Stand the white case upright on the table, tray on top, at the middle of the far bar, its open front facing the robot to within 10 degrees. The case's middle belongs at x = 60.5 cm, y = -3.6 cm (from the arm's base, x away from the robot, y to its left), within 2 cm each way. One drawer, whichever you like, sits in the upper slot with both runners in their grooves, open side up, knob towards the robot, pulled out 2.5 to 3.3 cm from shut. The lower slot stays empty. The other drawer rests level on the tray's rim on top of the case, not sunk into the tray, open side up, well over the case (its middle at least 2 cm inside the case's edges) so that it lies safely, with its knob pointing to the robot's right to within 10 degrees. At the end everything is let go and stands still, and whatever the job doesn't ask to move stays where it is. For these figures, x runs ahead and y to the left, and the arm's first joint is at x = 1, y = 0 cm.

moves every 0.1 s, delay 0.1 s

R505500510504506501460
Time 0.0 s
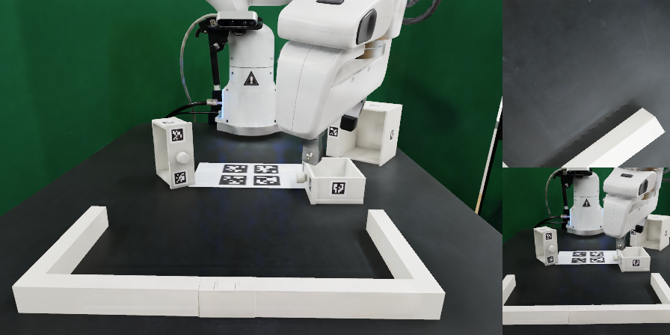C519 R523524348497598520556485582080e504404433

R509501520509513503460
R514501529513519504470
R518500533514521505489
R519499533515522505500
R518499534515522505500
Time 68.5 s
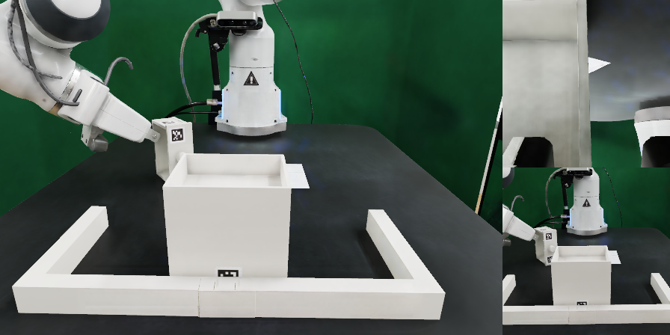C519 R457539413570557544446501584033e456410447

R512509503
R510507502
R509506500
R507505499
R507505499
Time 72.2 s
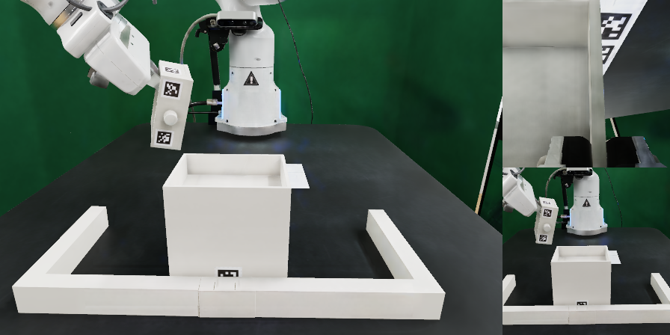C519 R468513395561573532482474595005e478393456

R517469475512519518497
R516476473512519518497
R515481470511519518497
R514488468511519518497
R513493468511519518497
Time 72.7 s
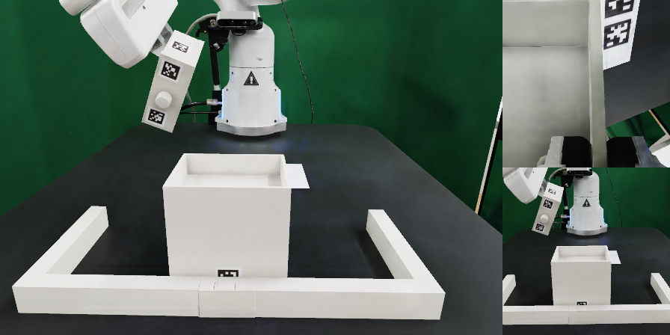C519 R475504386552580529508461592005e486390459

R512497468512518518497
R510500469512518519497
R509502467512517519497
R509504465513517519497
R509506464513517519497
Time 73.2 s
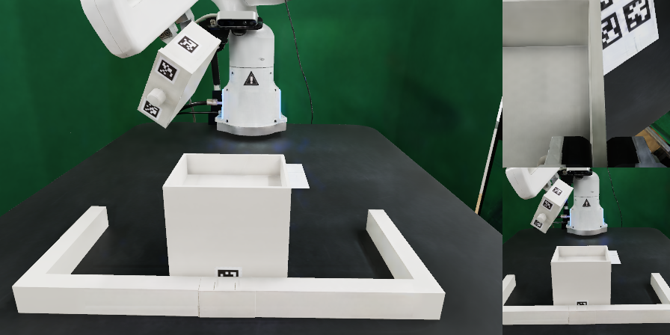C519 R482501375539587529541455580005e489390457

R509508462513518519497
R508510461512518519497
R508510460512518518497
R508510460512518518497
R508510461513518518497
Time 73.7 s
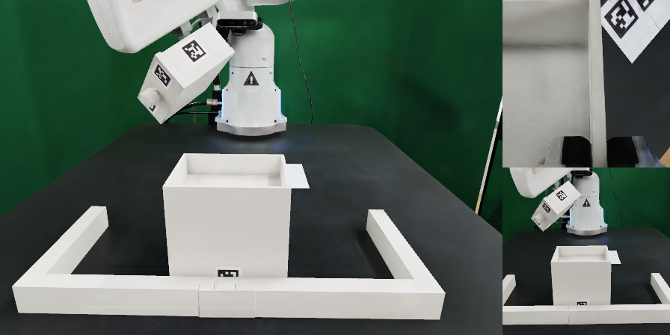C519 R488501365528590532565457563005e489393450

R508511462514518518497
R507512462514518519497
R507514462514518519497
R507515461514518519497
R506516461514518519497
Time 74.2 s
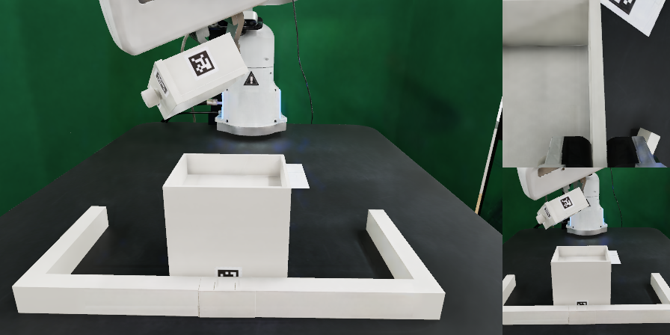C519 R495503353516590541586467538005e490401438

R506517461513518520497
R506518460513518520497
R506518460513518521497
R505518461513518520497
R504518463512517519497
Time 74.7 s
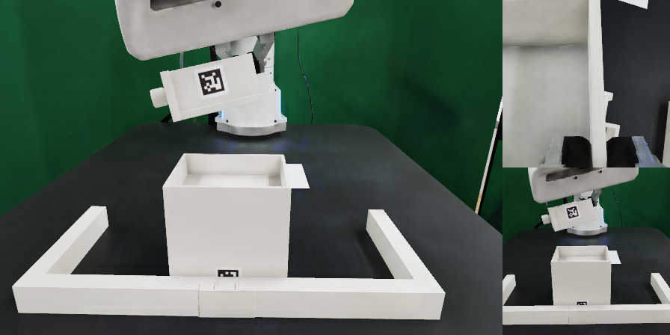C519 R501506342508586551598483514005e493412425

R500517469510514516497
R496520476507510513497
R493521483505507510497
R491521488504505508497
R491519492504504507497
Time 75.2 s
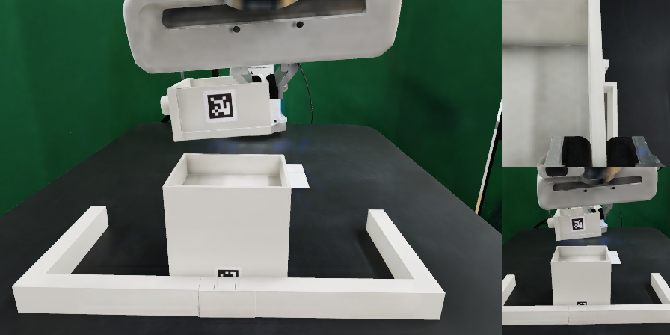C519 R504510335505583556600493502005e496424417

R491517493503503507497
R492516494503503507497
R492516494503503507497
R492515494503503506497
R492513495503502506497
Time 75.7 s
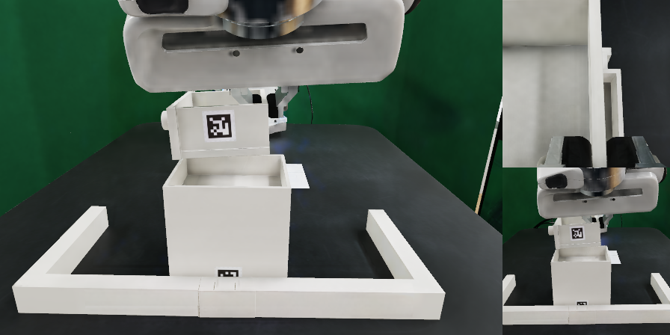C519 R504514334505582557600495500005e496427415

R491511496503502506497
R491509497502502506497
R491508497502502505497
R491508497502501505497
R491508497502501505497
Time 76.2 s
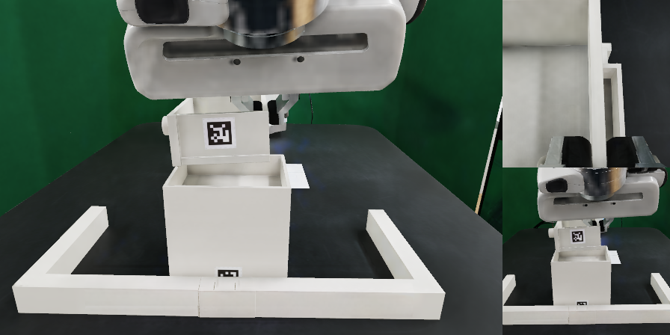C519 R504515333504582557600495499005e496429414

R493507497502501504497
R496506498502501502497
R498504498
hold
hold
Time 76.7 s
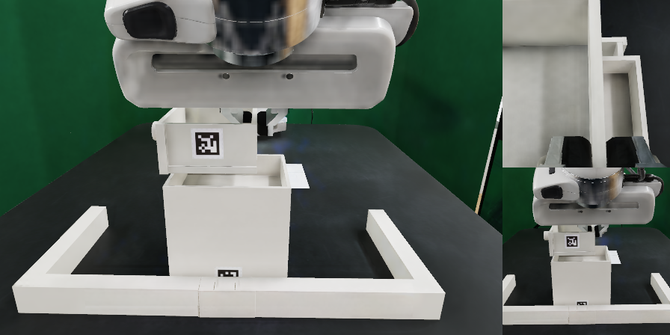C519 R501517333502581559600499498005e496432412

R501497501
R502497502
R502498502
R501498502
R500498502
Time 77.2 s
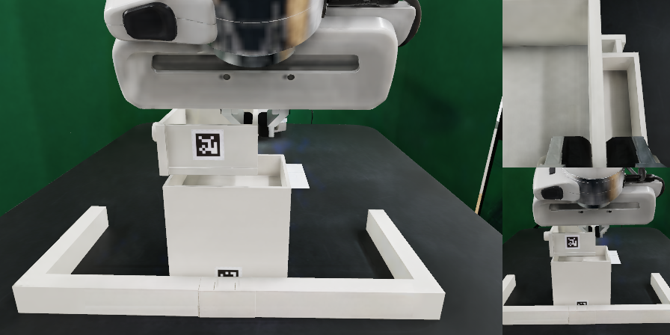C519 R502517332502581559600499498005e496433412

R499498502
R499498502
R499498502
R499501502
R499504502
R499507501499500501497
R499510501
R500512501
R500511500
R500509499
R500508498
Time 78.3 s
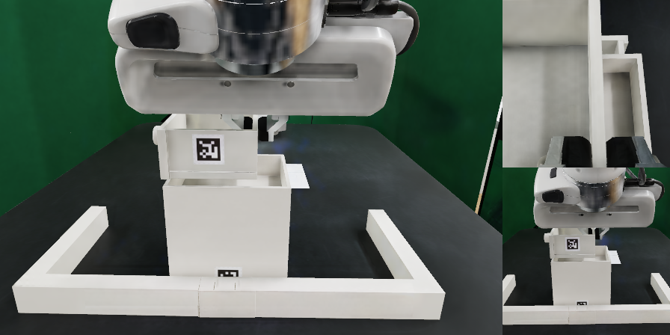C519 R502518333501580560600500498005e496433412

R500507498
R500507498
R500507498
R500506499
R499504499
R499502499
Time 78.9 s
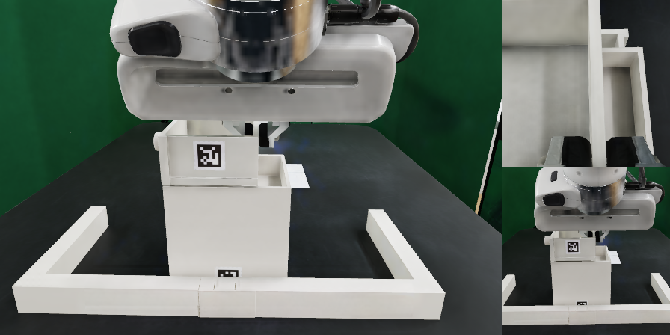C519 R502520333501581559600500498005e496433412

hold
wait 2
R499500500500500500540
R500500500500500500540
R500500500500500500530
R500500500500500500510
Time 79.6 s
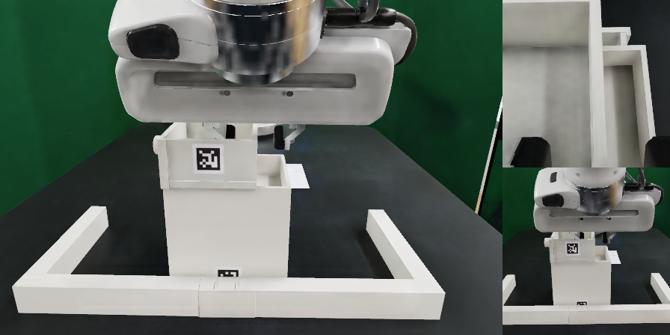C519 R502520333501581558600500498044e496433412

hold
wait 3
R501483497
R501466495
R501451495495500500500
R501442498490500500500
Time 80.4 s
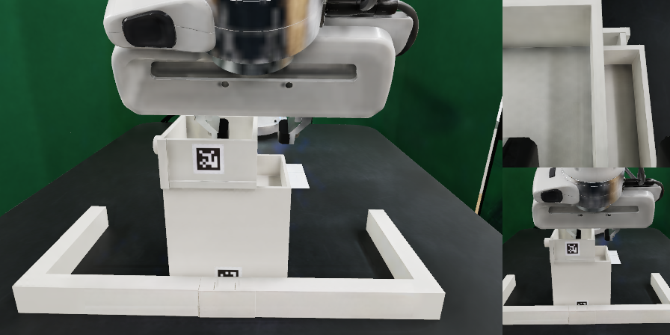C519 R501517331501582557600500498045e496431413

R502444503484500500500
R503450510481500500500
R502467516486500499500
R501482519493500499500
R500494517
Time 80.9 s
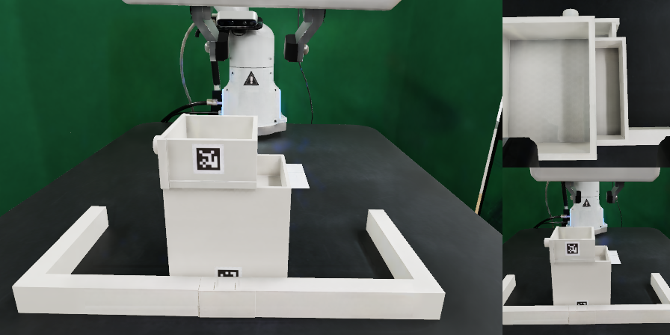C519 R502500328499591540600502499045e497417421

R500501511
R500503507
R501501505
R501498504
R502496503
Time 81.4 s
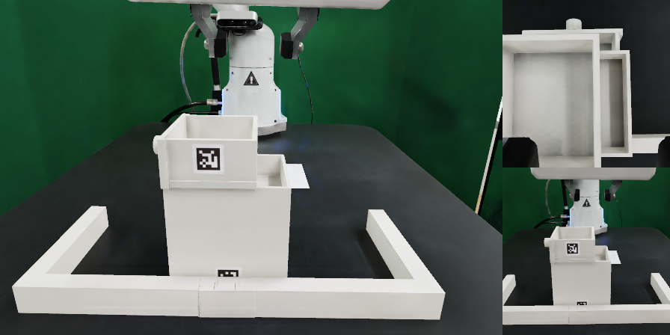C519 R501500331499592540600502499045e497413424

R503495502
R502496501
R502498501
hold
hold
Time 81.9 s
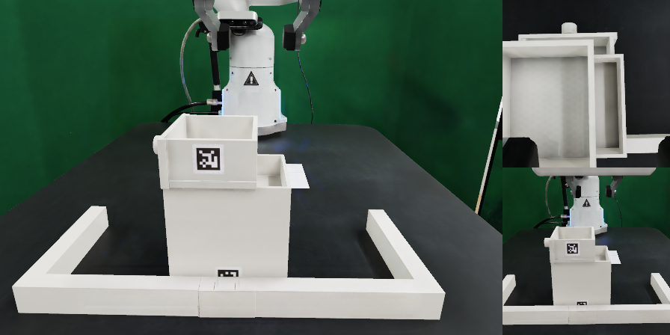C519 R502499332500592539600501498045e496412425

R499502499
hold
hold
hold
hold
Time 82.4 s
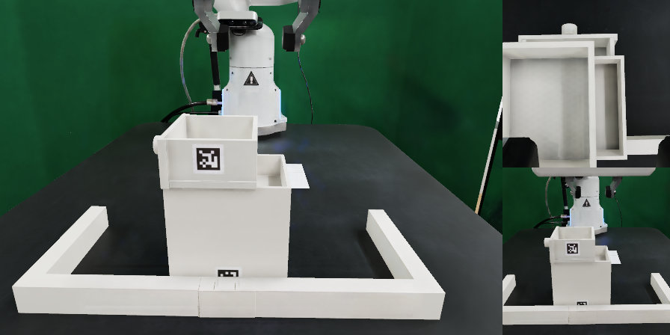C519 R502499332500592539600500498045e496412425

hold
hold
hold
hold
hold
